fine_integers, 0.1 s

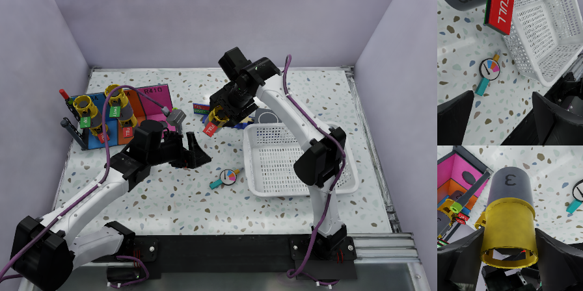R 363 8 212, 26 25 -93, -70 -62 -36, 56. L 239 74 179, 48 -73 -49, -41 -68 60, 74. Camera -165 19 967, 49 -1 -87, -1 -100 0
36288,824,21180,-25551,11370,-1927,5598,23930,7377,17859,21846,-2384,8224,7434

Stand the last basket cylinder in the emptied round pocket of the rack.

33496,-844,18130,-27641,11762,-1014,4198,24846,6819,17413,22855,-4822,9799,8010
